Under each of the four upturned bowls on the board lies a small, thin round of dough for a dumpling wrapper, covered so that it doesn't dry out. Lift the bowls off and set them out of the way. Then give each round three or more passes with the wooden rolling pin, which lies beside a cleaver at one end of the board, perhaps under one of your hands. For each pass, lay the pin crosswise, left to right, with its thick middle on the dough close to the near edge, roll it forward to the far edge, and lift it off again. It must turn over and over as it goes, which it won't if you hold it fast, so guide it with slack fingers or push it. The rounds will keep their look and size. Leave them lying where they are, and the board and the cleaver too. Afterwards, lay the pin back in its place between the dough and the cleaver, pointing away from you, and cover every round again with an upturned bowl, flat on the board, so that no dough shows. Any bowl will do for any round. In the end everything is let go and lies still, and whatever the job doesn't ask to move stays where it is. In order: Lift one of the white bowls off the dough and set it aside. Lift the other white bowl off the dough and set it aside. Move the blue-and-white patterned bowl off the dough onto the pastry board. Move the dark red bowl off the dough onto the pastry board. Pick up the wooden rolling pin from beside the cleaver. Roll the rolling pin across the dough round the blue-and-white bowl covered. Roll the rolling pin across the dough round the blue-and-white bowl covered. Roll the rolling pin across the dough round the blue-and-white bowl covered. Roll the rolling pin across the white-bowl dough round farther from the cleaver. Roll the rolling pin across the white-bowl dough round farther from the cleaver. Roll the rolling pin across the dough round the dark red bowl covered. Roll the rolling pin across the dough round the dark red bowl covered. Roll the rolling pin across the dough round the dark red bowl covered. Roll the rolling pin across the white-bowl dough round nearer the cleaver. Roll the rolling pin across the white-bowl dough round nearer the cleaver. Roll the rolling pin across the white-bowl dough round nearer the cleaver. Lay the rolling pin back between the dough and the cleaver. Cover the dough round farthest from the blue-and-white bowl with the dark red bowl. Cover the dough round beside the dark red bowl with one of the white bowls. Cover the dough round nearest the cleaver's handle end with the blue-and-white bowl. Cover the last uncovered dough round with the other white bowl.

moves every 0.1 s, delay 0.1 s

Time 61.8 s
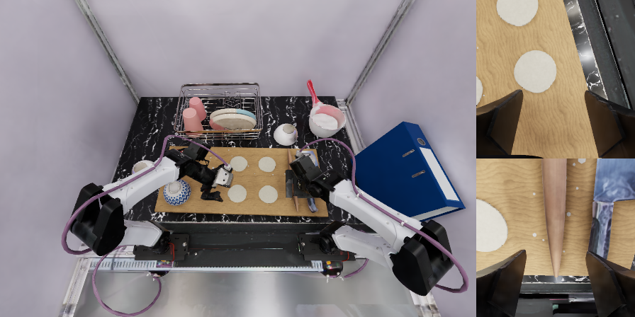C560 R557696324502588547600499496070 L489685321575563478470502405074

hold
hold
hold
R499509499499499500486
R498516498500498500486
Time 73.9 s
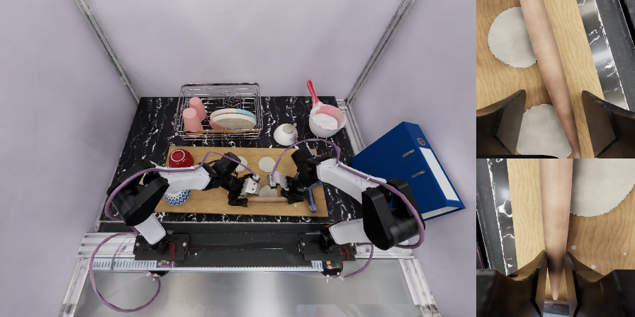C560 R549706318452587488503516599021 L511703321575563478470502405065

R500501506503500500508 L500502515503491503492
R500501512506500500500 L500502520504489503500
R500502520510500500500 L500501526506486503500
R501502526513500499500 L501500530507483503500
R502502530514500499500 L501499533508481503500
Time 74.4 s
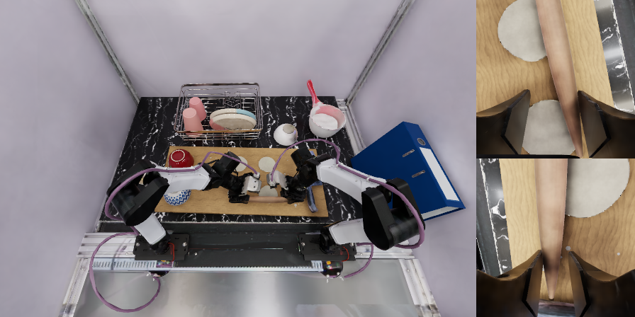C560 R549706320452587491503512599030 L511704325574565486479503402056

R501500530514500499500 L500498533507481502500
R501500527513500500500 L500497530507483502500
R502499524511500500500 L500497527506485501500
R503499521510500500500 L500496524506487500500
R504499520509500499500 L500496522505489500500
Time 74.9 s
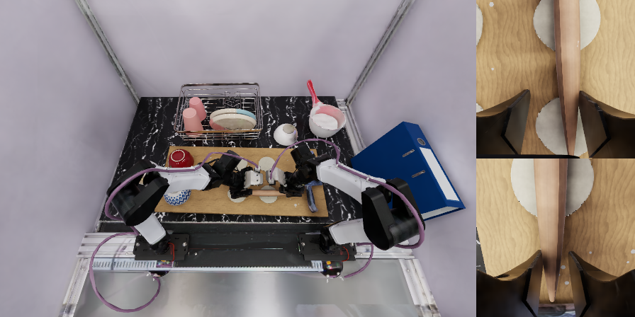C560 R549707328453588502503500600030 L511705332573568503496508400056

R504499519509500499500 L500495521505489500500
R504499518508500499500 L500496520505490500500
R504499518508500499500 L500495521505490499500
R504499515507500499500 L501495518505492499500
R503499512506500500500 L501495515505494499500
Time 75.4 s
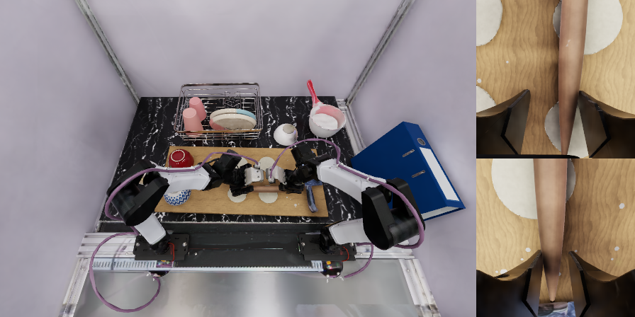C560 R549707331453588507503494600030 L511704336572569511505510401056

R503499510504500500500 L501496513504496499500
R503500508504500500500 L501496511504497499500
R503499507503500500500 L501496510503497499500
R503499507503500500500 L501496510503497499500
R503499507 L501497509503497499500
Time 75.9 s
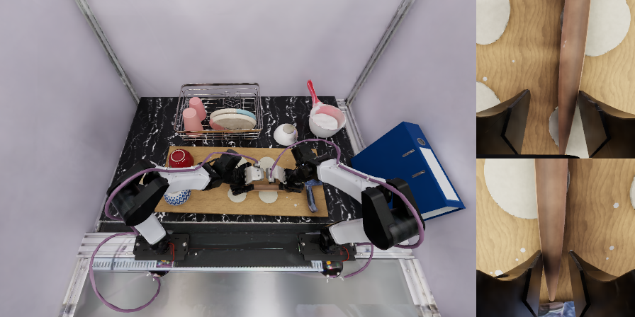C560 R549707333453588509503492600030 L511704337571569514508512401056

R502499505 L501497507502498499500
R501499503 L501498505
L500499503
hold
hold
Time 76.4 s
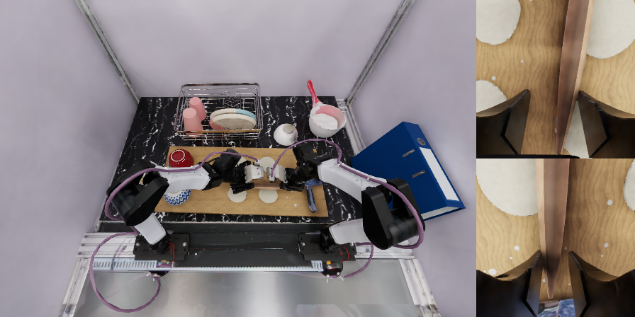C560 R550707334453588511503489599030 L511703339572568517510514402056

hold
hold
hold
R499500500500500500479 L502501495499504500500
R499500500500500500479 L502502490498508500500
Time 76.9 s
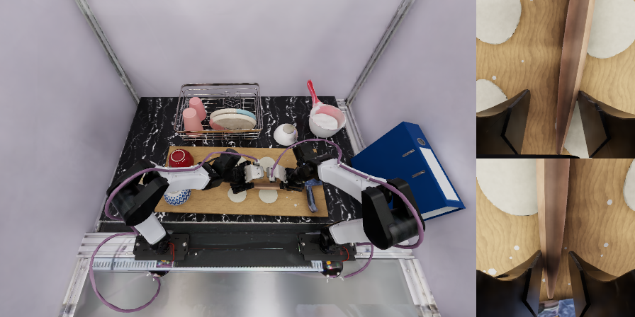C560 R550707334453588511503489599028 L511703339572568517510514402056

R499488500500500500485 L502502486498510500500
R499476499500500500490 L502503483497512500500
R500470489495500500490 L502504474495517500500
R499466481491500501490 L501505466493522500500
R498474468485500502490 L501505457491526499500
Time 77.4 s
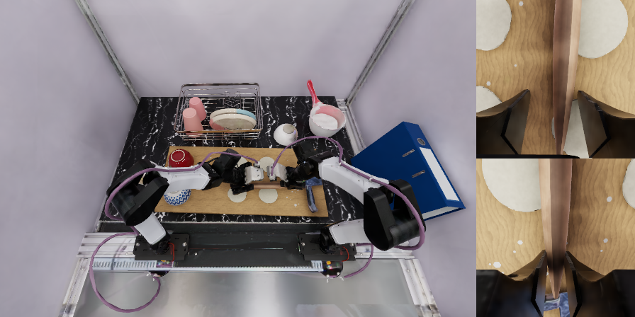C560 R550703333455589509503492600020 L512703337574567511503513401056

R498484459481500502490 L501503454491527498500
R497491459481500503490 L501501458492525497500
R495497466484500504490 L500500465493521497500
R492502474488500505490 L500500470494517497500
R491505479491500505490 L500499475494514498500
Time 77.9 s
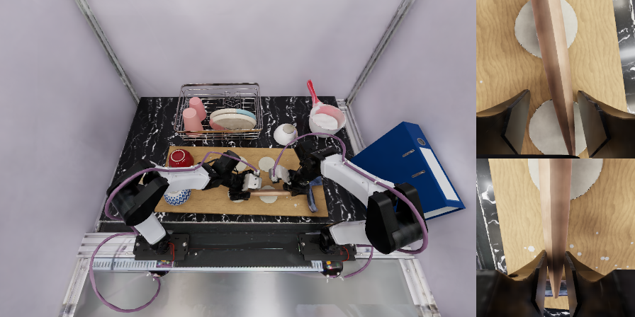C560 R552700324457590495503507600020 L512704327575565490481506402056

R492508481492500505490 L499499478495512498500
R492510483493501504490 L499500481495510499500
R492509488494501505490 L499500484496508499500
R491509491496501505490 L499500486496506500500
R491509492496500505490 L499500488496506500500
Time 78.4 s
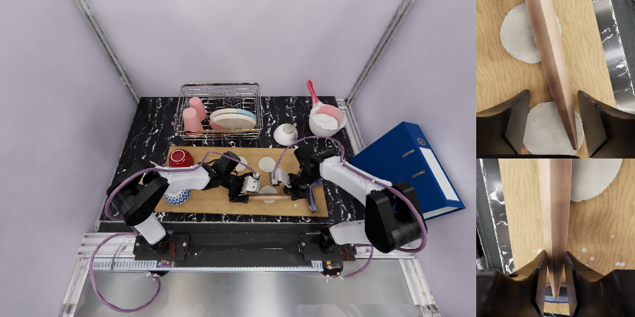C560 R553703321457590491504512599020 L512704324575563483475505403056

R490509492496500505490 L499500488496505500500
R490506493497500505490 L500500488497505500500
R491503493497500505490 L500500491497504500500
R492501493497500504490 L501500493498503500500
R492501493497500504490 L501499496
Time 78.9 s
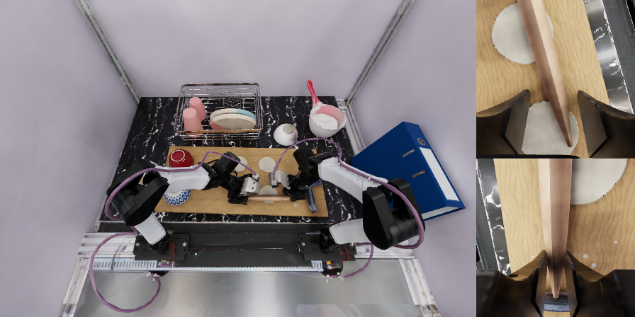C560 R552706321456589491504512599020 L511704322575563480472502404056

R492501492497500504490 L502499498
R492501492496500504490
R493500492497500503490
R494499494497500503490
R496499495
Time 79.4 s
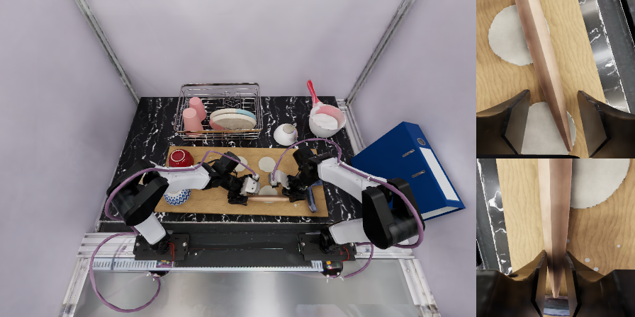C560 R551706320454588490504514599020 L511703321575563478471502404056

R498499498
hold
hold
hold
hold
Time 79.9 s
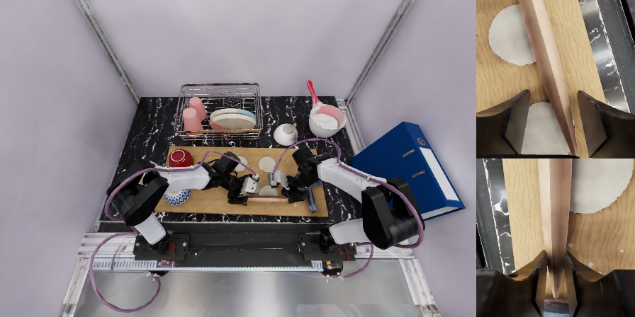C560 R550706319452587488504515599020 L511703321575563478471502404056

R501500500500500499514 L500501505501497501500
R501501500500500499510 L500501510502495501500
R501501506503500499509 L500502516504491502500
R501502512506500499500 L500502521505488503500
R501502520510500499500 L500502528506484504500
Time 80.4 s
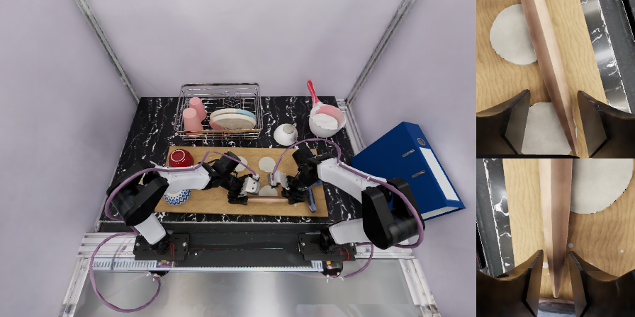C560 R550706319452587489504515599031 L511703322575563480472502404056

R502503526513500499500 L499502533507480504500
R503502530514500498500 L499500535507479503500
R505502530514500497500 L499499535507479503500
R506502529514500496500 L498499532506481502500
R507502527513500496500 L498498529506483501500
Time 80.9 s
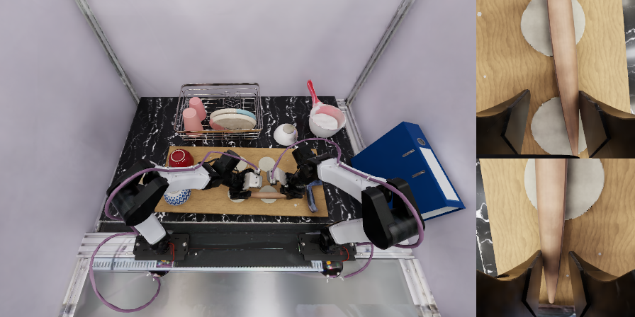C560 R548706325450586497503505600031 L511704330574567496489507401056

R508502524512500495500 L498498526505484501500
R509502522511500495500 L498498524505486500500
R509502521510500495500 L497498523505486500500
R510502520509500495500 L497497522505487500500
R510502519509501495500 L497497522504487500500
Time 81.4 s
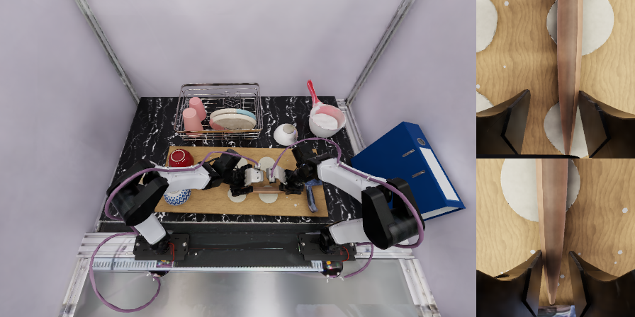C560 R548706330450586504503497600031 L511704335573568508500510401056

R510502517508501495500 L497498518504489500500
R510502515507501496500 L498498516503491500500
R510502512505501496500 L498498513503493499500
R510502510504501496500 L498498512503494499500
R510502509504501496500 L499498511503495499500
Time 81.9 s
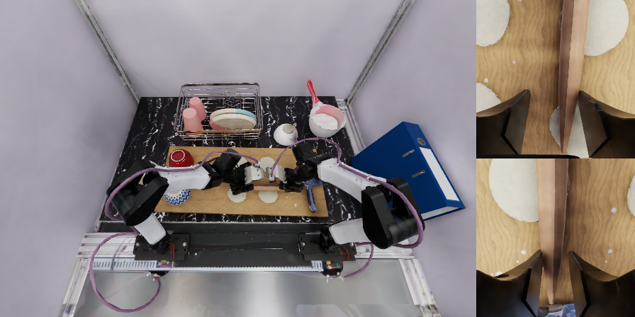C560 R548706333450586507502493600031 L511703337572568513506512401056

R509502509504501496500 L498499511503495499500
R508502508504501496500 L498499509502496500500
R506502505503501497500 L498500506501497500500
R504501503 L498501503
R502501501 L498502502
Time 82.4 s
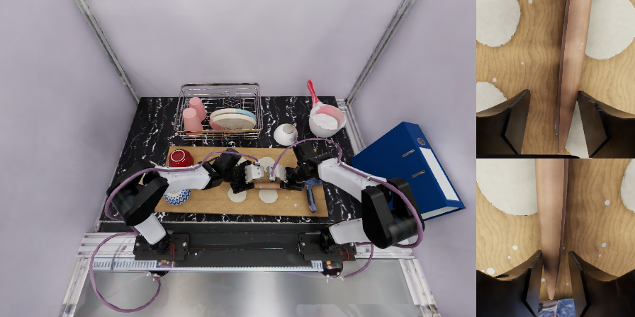C560 R550706335453588511503489599031 L511703339572567517509514401056

L498502501
L498502500
L498502500
L499502499
L499502499
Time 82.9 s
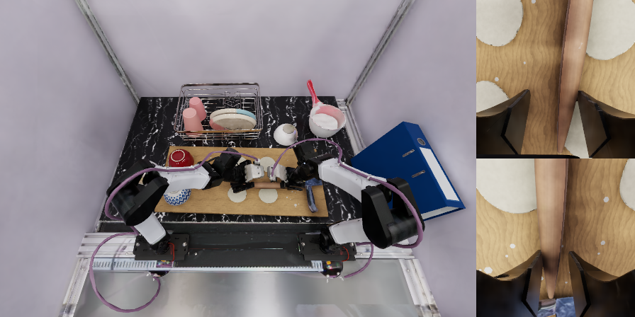C560 R550707335454588512503488599031 L511703340572567517510514402056

L499502499
L499502499
L499501499
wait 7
R499500499499500500479 L500502493499504500500
R499500499499500500479 L501503488498507500500
R499488499499500500485 L501503485497510500500
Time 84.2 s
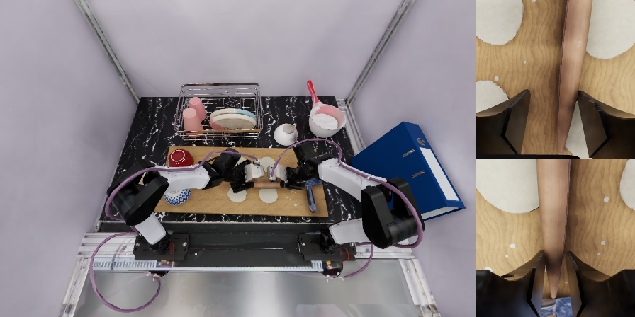C560 R550707335454588512503488599023 L511703340572567517510514402056

R499476499499500500490 L501504482497511500500
R500470488494500500490 L501505474495516500500
R499465481491500501490 L501505467494521499500
R498471471487500502490 L501504458493525498500
R498481463483500503490 L500503456492526497500
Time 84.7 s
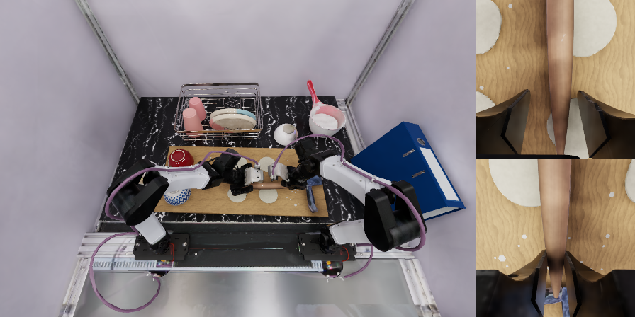C560 R552701331455589505503496600020 L512703333574567502495510401056

R497488463483500503490 L500502459493523497500
R496495471486500503490 L499501465493519497500
R494500479491500504490 L499501471494516498500
R493504485493500504490 L498501476495513498500
R494506486494500503490 L499500479496511499500
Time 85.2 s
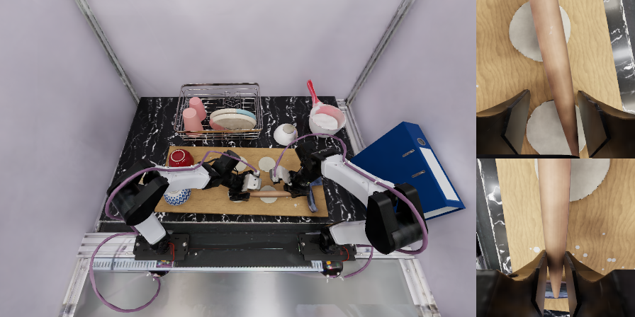C560 R552701322455589492504511599020 L512703325575564485477505403056

R494507490496500503490 L499500483497508499500
R493507494497499503490 L500500486497506499500
R493508497498499503490 L500500488498505499500
R493508498499499504490 L500500489498505499500
R492508498499499504490 L500500489498505500500
